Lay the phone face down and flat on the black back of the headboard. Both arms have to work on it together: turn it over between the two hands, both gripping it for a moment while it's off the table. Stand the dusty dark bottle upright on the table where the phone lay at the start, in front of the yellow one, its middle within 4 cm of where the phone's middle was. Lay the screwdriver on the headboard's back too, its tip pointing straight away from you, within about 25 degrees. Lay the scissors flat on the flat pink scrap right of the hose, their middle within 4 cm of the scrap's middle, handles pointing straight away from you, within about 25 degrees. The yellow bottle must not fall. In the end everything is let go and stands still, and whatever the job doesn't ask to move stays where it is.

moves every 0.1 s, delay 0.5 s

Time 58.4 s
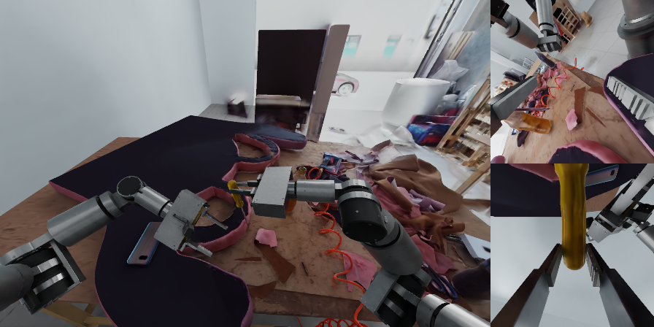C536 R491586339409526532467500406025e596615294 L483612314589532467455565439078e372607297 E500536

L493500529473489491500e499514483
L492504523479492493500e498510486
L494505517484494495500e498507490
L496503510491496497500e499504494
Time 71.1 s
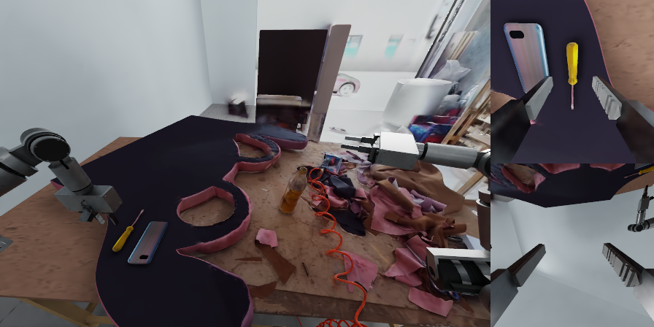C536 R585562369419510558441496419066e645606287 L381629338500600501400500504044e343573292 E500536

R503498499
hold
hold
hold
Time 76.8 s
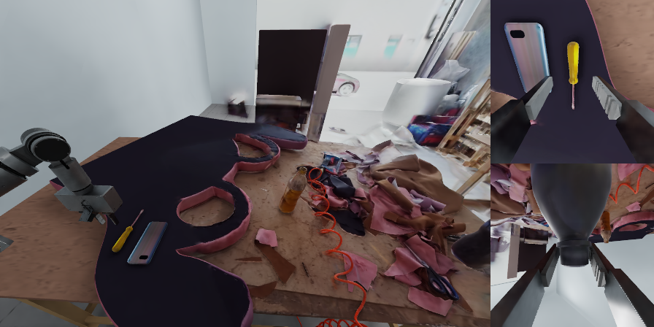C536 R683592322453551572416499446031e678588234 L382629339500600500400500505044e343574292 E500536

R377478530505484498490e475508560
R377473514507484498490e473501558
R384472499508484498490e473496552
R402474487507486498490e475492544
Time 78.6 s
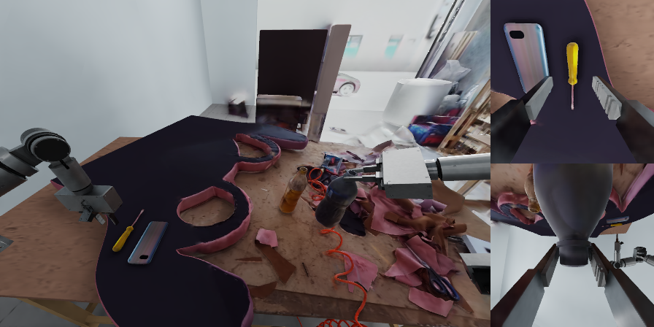C536 R573582347427548548448506415031e654597284 L382629339500600500400500505044e343574292 E500536

R491517499e495508496
R499503500
hold
hold
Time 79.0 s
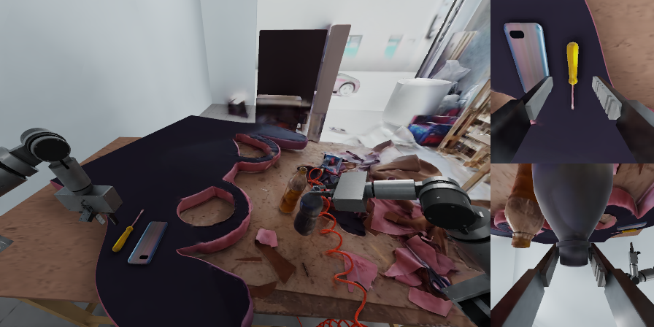C536 R558612359429550550442500418031e647608282 L382629338500600500400500504044e343574292 E500536

hold
hold
R500501501
R500502501
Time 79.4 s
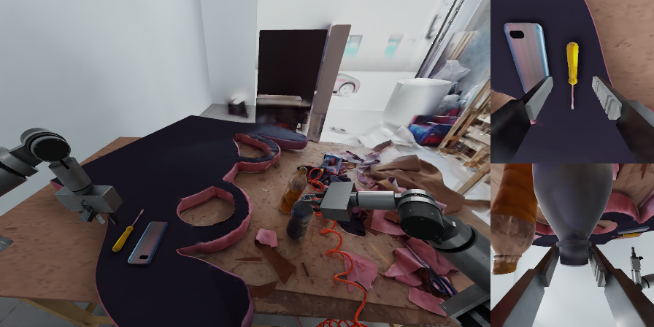C536 R554620359430551550442499419031e644613280 L382629338500600501400500504044e343574292 E500536

R500502500
R500503500
R500503500
R500502500
R500502500
R500503500
R500503500
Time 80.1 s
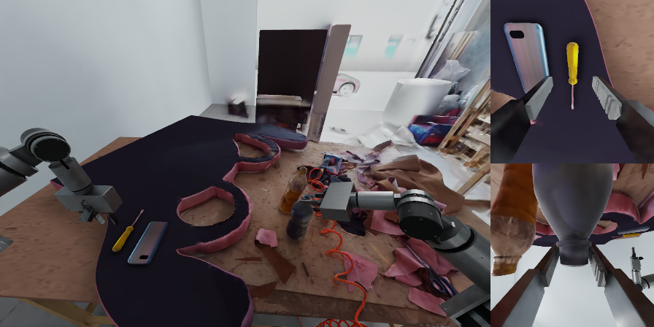C536 R554620359429551550442499419031e644613280 L382629338500600501400500504044e343574292 E500536

R500502500
R499502500
R500503501
R500503501
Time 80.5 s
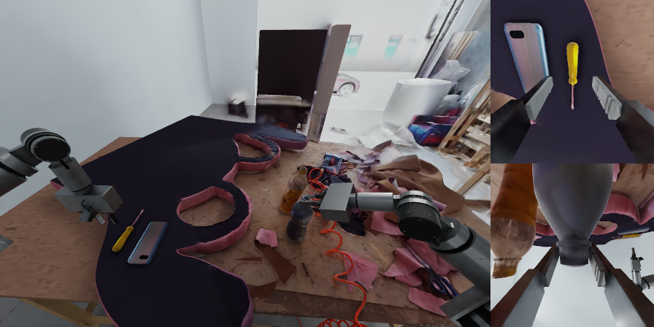C536 R554621359429551550442499419031e644613280 L382629338500600501400500504044e343574292 E500536

R500502500
R500503500
R500504500
R500503500
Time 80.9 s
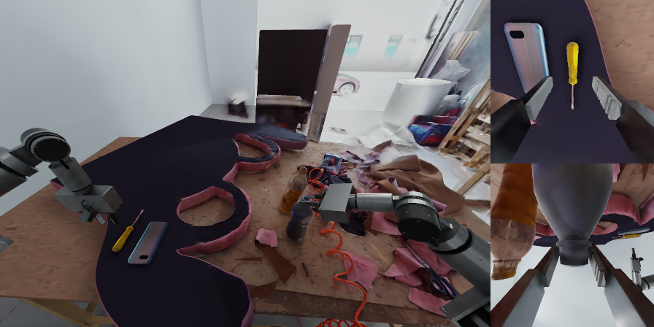C536 R554622359429550550442499419031e644614279 L382629338500600501400500504044e343574292 E500536

R500500500
hold
hold
hold
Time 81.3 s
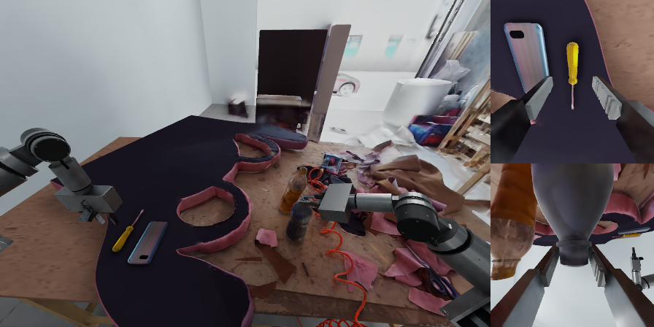C536 R554622360429549550442499419031e644614279 L382629338500600501400500504044e343574292 E500536

R500501500500500500532
R500501500500500500532
R500501500500500500521
hold
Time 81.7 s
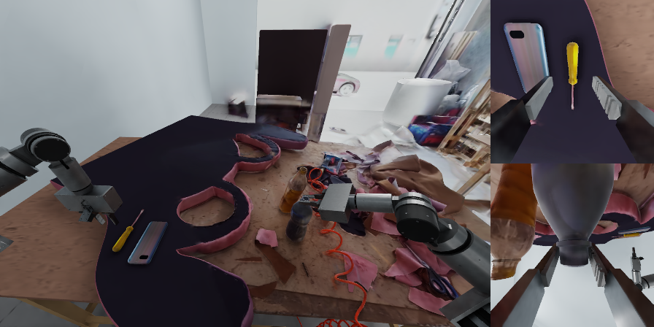C536 R554622360429549550442499419031e644614279 L382629338500600501400500504044e343574292 E500536

hold
hold
R508488494
R516477488
R519474487
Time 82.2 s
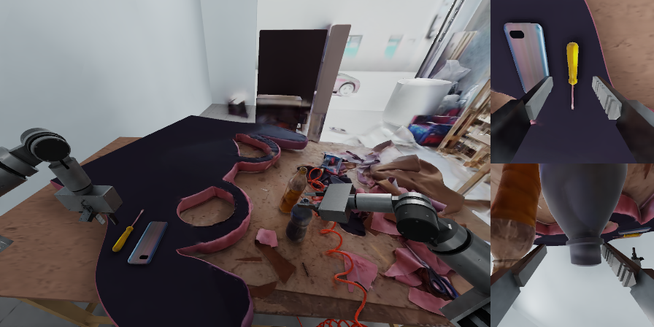C536 R554622360429550550442499419062e644614279 L382629338500600501400500504044e343574292 E500536

R519474487
R511486493
R503497499
hold
hold
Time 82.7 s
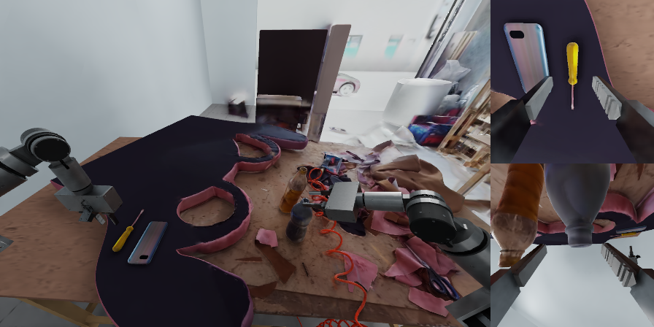C536 R557616356429550550442500418062e647612278 L382629338500600500400500504044e343574292 E500536

hold
R515501504498504499500e502500498
R550503511494511495500e507499493
R573503512492515493500e510498491
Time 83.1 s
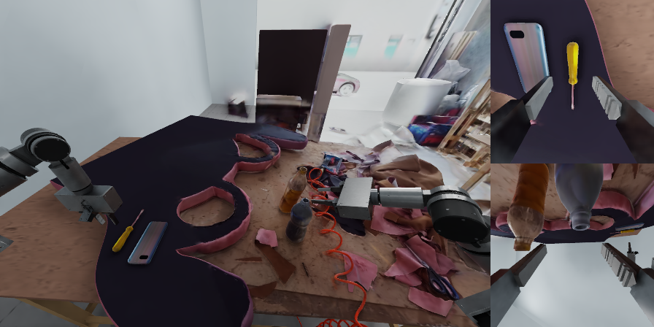C536 R562610354429549551442500419062e651609277 L382629338500600500400500504044e343574292 E500536

R559501506493513496500e509499491
R525501500497505499500e504500496
R505500500
hold
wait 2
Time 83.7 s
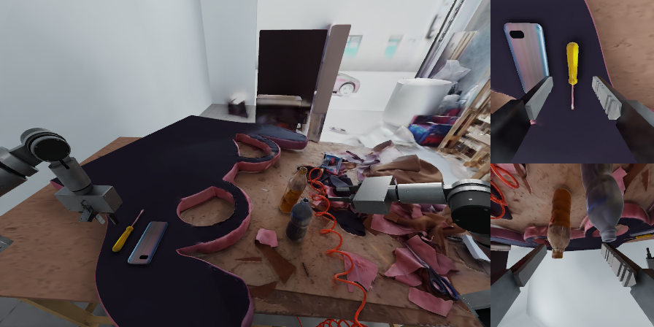C536 R583612358441558556430498429062e653609275 L382629338500600500400500504044e343574292 E500536

R520516499494505497500e505498495
R572555491478517491500e518492482
R631587466462531485500e531483467
R588554472476521490500e520489476
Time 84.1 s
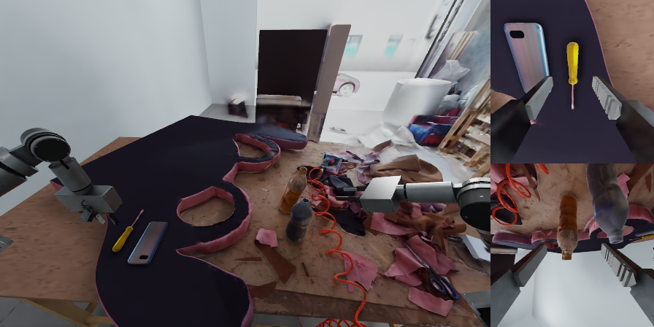C536 R586612358443560556428497431062e655608273 L382629338500600500400500504044e343574292 E500536

R598545449474524489500e521484473
R645554406459539485500e529473461
R588528436475524491500e517483476
R562510443481519493500e512485481
R560506440481520493500e511484482
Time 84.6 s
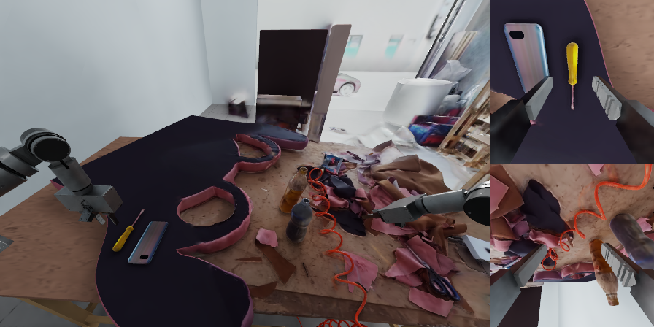C536 R621635351468584544411488457062e663604265 L382629339500600500400500505044e343574292 E500536

R528500471492509496500e505492490
R504500495
hold
hold
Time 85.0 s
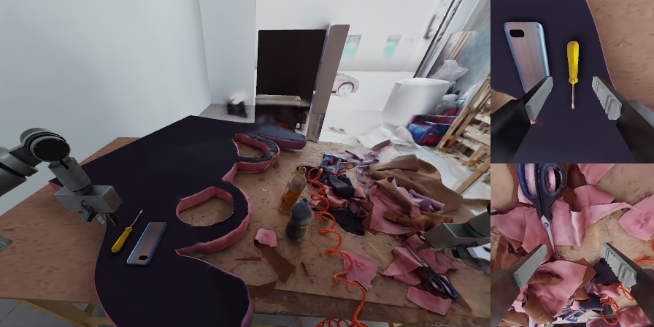C536 R664651324494599512400494500062e671597254 L381629338500600500400500504044e343573292 E500536

hold
R499512499e499503498
R497540495500503500500e497509489
R495558489499504500500e496512483
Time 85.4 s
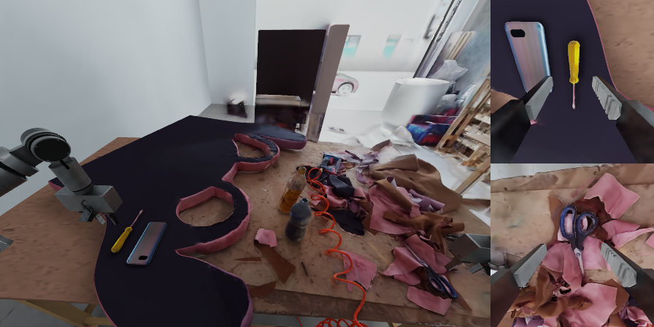C536 R675652312500600500401500512062e673594250 L382629338500600500400500505044e343574292 E500536

R496547487499502500500e497510485
R498520492e499504492
R500504497
hold
hold
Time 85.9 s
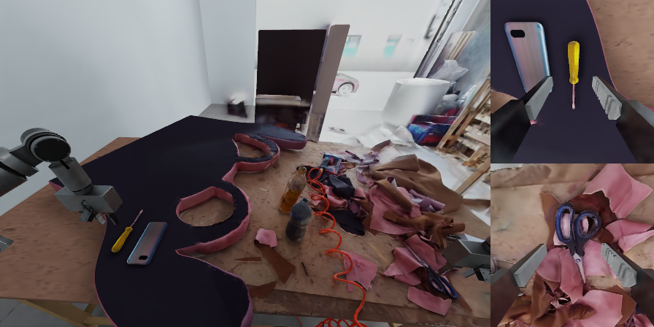C536 R674663311500600501401500515062e673596247 L382629338500600500400500505044e343574292 E500536

hold
R500501501500500500469
R500502501500500500469
R500502501500500501489
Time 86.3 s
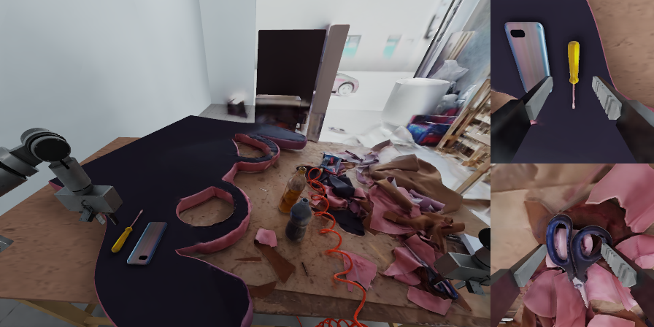C536 R673672308500600500401500516062e672598244 L382629338500600500400500505044e343574292 E500536

R500502501
R500502501
R500502501
R500502500
R500502500
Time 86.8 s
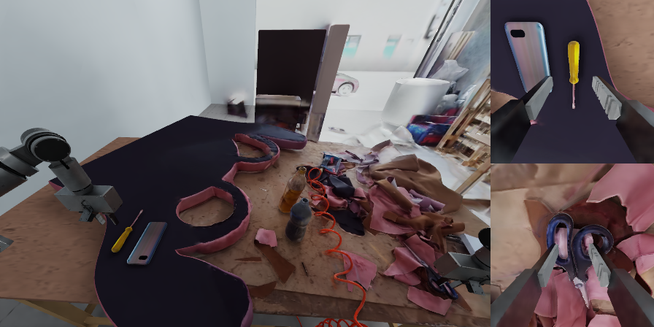C536 R674672308500600500401500517034e672598244 L382629338500600500400500505044e343574292 E500536

R500502501
R500503500
R500503500
R500502500
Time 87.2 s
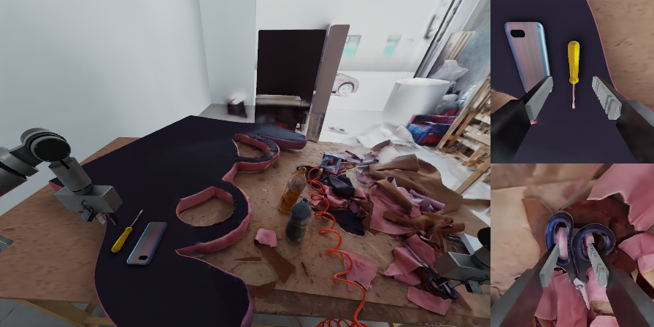C536 R674673309500600500401499517033e672599245 L382629338500600500400500505044e343574292 E500536

R500502500
R500503500
R500503500
R500502500
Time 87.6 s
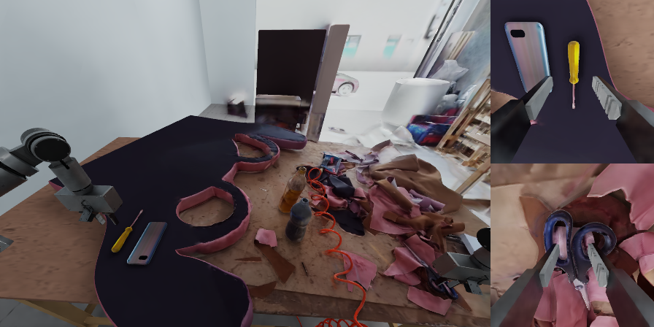C536 R674674309499600501402499517033e672599245 L382629338500600500400500505044e343574292 E500536

R500502500
R500503500
R500503500
R500503500
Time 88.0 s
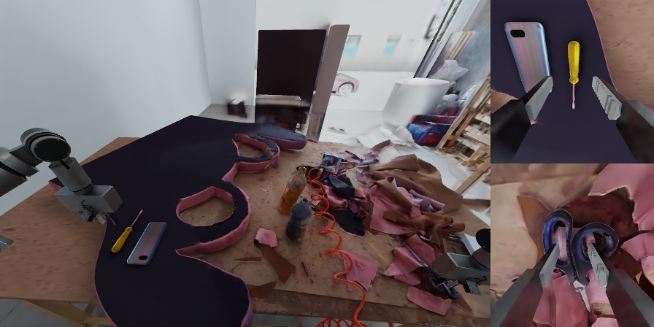C536 R674675309499600501402499517033e672599245 L382629338500600500400500505044e343574292 E500536

R500502500
R500502500
hold
hold
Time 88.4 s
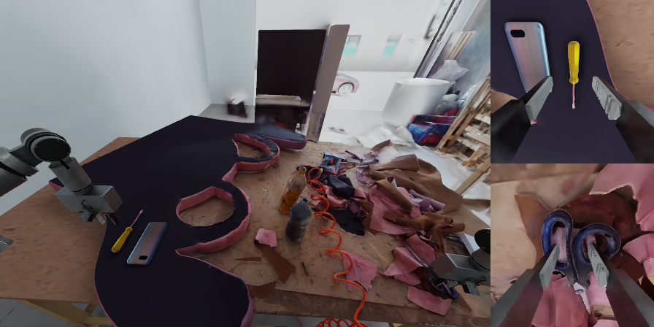C536 R674676309499600501402499517033e671600245 L382629338500600500400500505044e343574292 E500536

hold
hold
R500501500500499500468
R500500501500499500468
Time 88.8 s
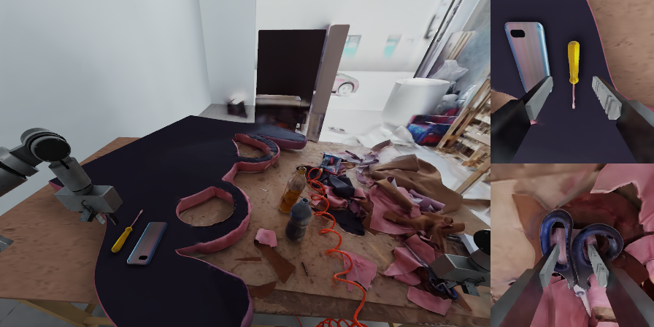C536 R674676309499600501402499517033e671600245 L382629338500600500400500505044e343574292 E500536

R500500500500500500481
R500500500500500500481
R500500500500500500481
R497480502
R495460503500499499490
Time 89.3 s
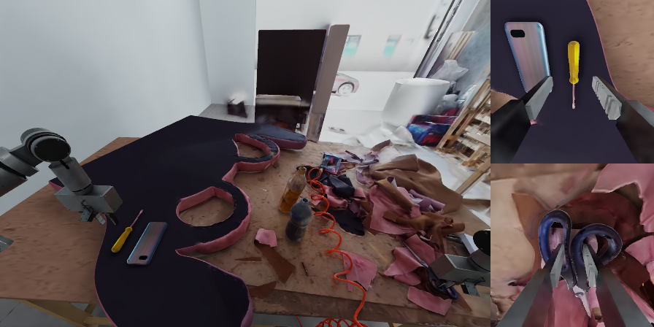C536 R674677309499600501401499517021e671600245 L382629338500600500400500505044e343574292 E500536

R486458508
R476462513
R472464515
R472464515
R472463515
R471464516
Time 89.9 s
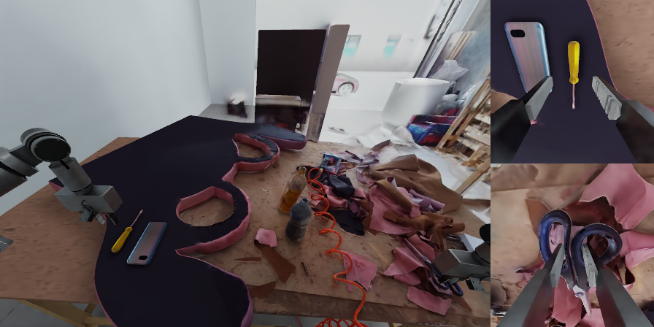C536 R671667310500600500401500516021e672598247 L382629338500600500400500505044e343574292 E500536

R483479510501478500490e501486515
R497495502500458500490e508482498
R502499500500455500490
R500500500500455500490
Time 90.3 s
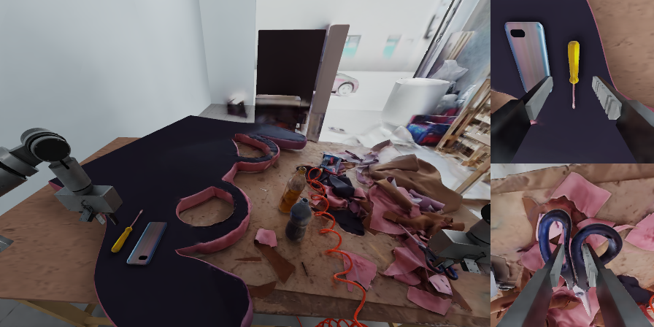C536 R660650315500600500401500516021e671596256 L382629338500600500400500505044e343574292 E500536

R500500500500455500490
R500500500500455500490
R500500499500455500490
R501499500500455500490e503492498
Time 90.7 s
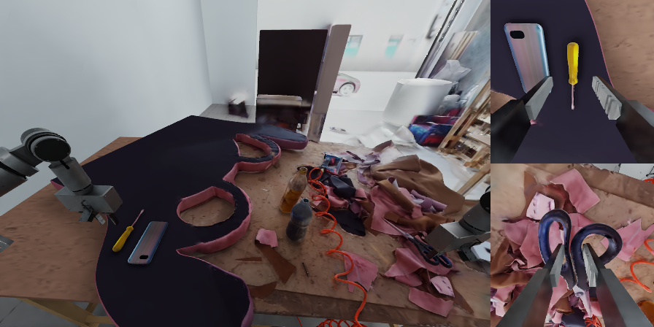C536 R653643318500600501404500473021e671592262 L382629338500600500400500505044e343574292 E500536

R501500500500455500490e503492498
R500500500500455500490
R500500500500455500490
R500500500500454500490
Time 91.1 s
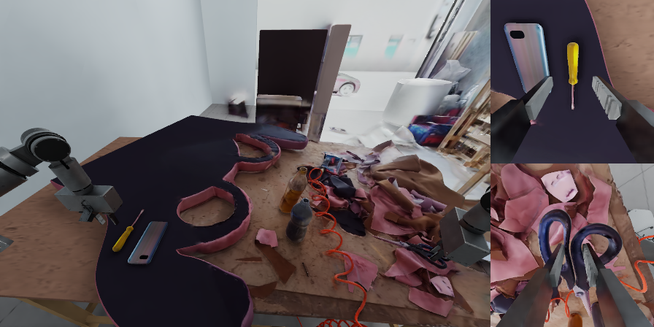C536 R653643318500600501446501416021e672590261 L382629338500600500400500505044e343574292 E500536

R500500499500475500490
R500500499500497500490
hold
hold
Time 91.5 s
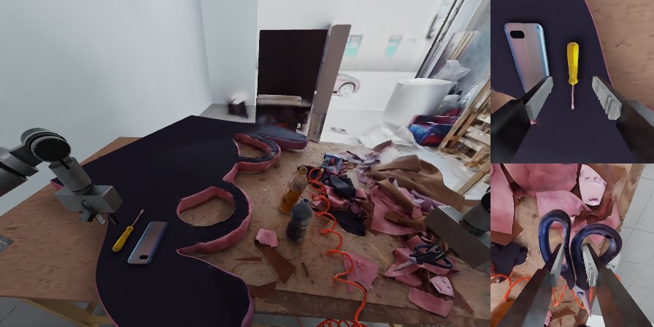C536 R653643319500600501516501401021e672588261 L382629338500600500400500505044e343574292 E500536

R498502502500498500490e499501502
R490510508500492501490e496505507
R481520514500485503490e492510512
R472529518501479504490e488514516
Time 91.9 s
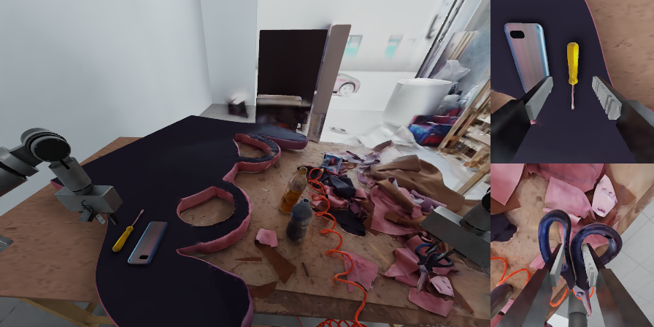C536 R653643318500600501545501411021e673587260 L382629338500600500400500505044e343574292 E500536

R464535520501475504490e485518518
R459538520501472504490e481519520
R456539518502470504490e480520519
R454539515503471504490e479520517
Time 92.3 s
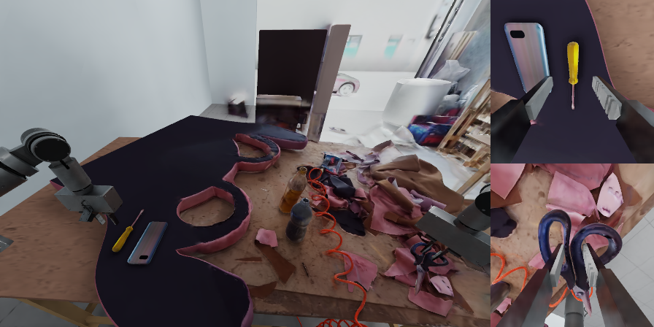C536 R651646321499600501553501415021e671589263 L382629338500600500400500505044e343574292 E500536

R455536512503473504490e479519515
R462529508503477504490e481516512
R470522505502483503490e485512508
R482513503501490501490e490507506
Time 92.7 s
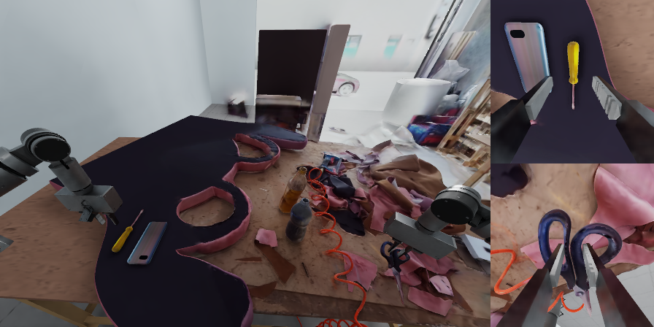C536 R635661329492600501582507443021e664596270 L382629338500600500400500505044e343574292 E500536

R493505501501496500490e496503502
hold
hold
hold
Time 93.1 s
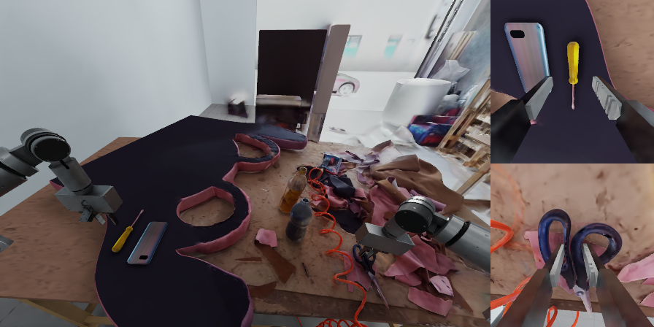C536 R617675334487599501597513479021e657603276 L382629338500600500400500505044e343574292 E500536

hold
hold
R499502500
R500503500
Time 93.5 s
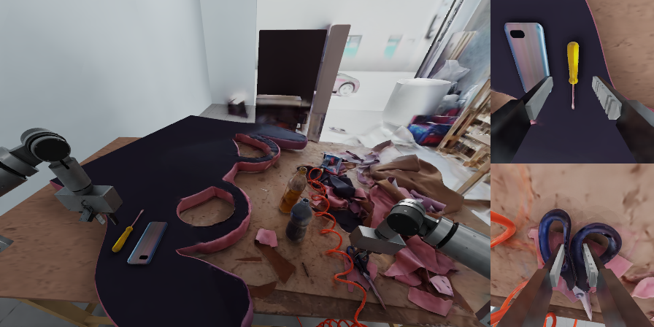C536 R614678334486599502598514485021e654605277 L382629338500600500400500505044e343574292 E500536

R500502500
R500502500
R500500500
R500500500
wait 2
R500500500500500500514
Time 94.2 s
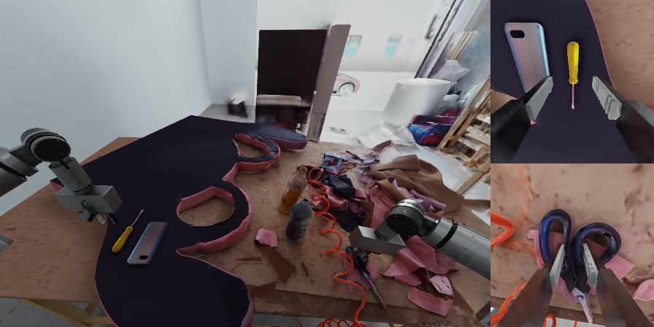C536 R614678334486599502598514485021e654605277 L382629338500600500400500505044e343574292 E500536

R500500500500500500511
hold
hold
hold
hold
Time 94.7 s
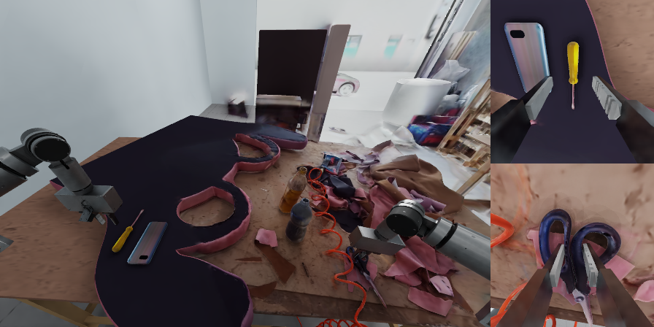C536 R614679334486599502598514485024e654605277 L382629338500600500400500505044e343574292 E500536

hold
R503481500
R506462500
R506457500
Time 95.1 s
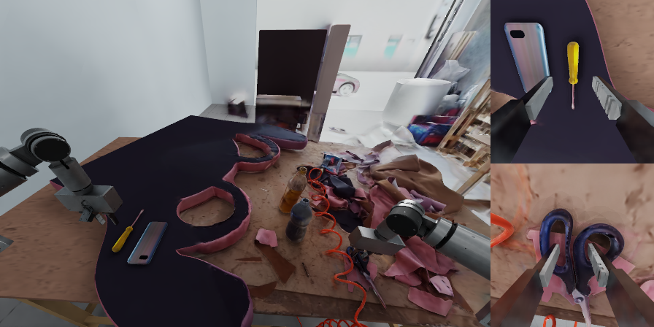C536 R614679334486599502598514485033e654605277 L382629338500600500400500505044e343574292 E500536

R506457500
R507456500
R506456501
R503476500
R501494500
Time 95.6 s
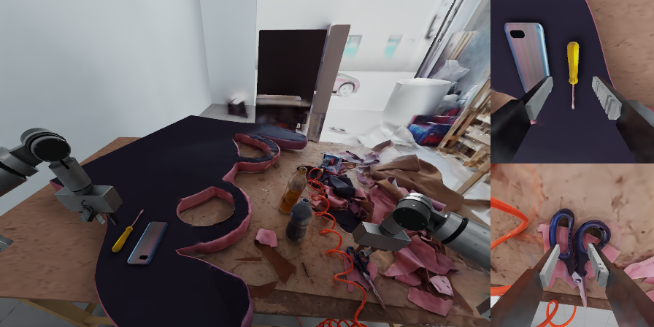C536 R615669334486599501598514486032e656602278 L382629338500600500400500505044e343574292 E500536

hold
hold
hold
hold
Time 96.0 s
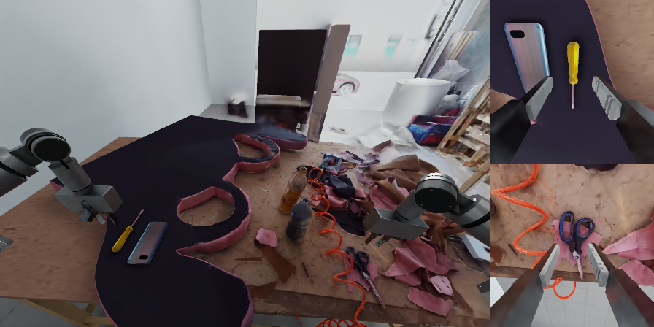C536 R617651334486599502598514486032e658596280 L382629338500600500400500505044e343574292 E500536

hold
hold
hold
hold
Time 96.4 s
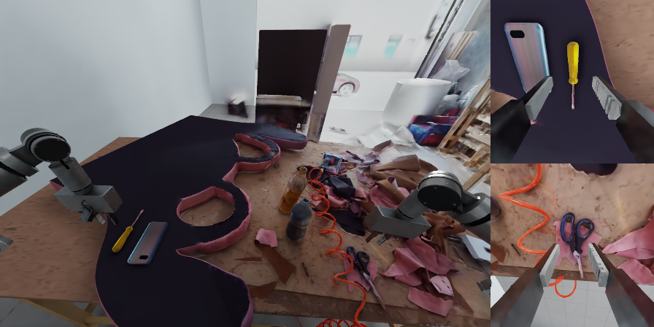C536 R618650334486599502598514486032e659595280 L382629338500600500400500505044e343574292 E500536

hold
hold
hold
hold
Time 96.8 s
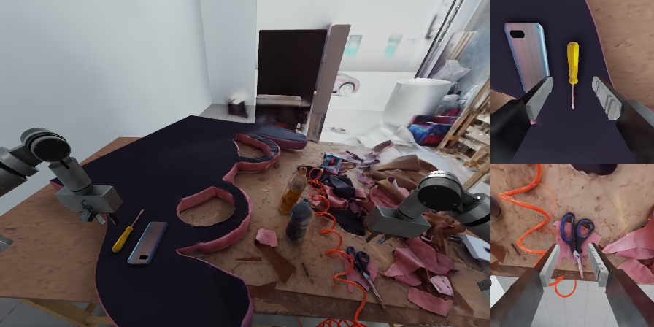C536 R618650334486599502598514486032e659595280 L382629338500600500400500505044e343574292 E500536

hold
hold
hold
hold
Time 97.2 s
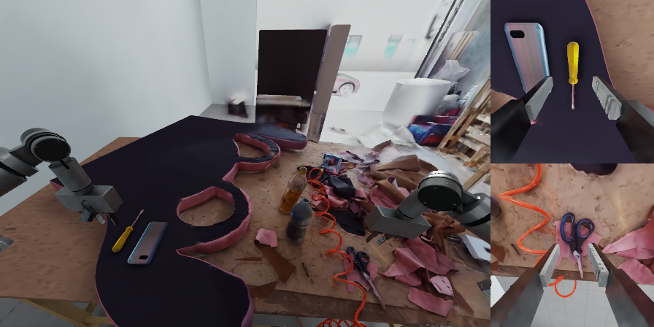C536 R618650334486599502598514486032e659595280 L382629338500600500400500505044e343574292 E500536

done
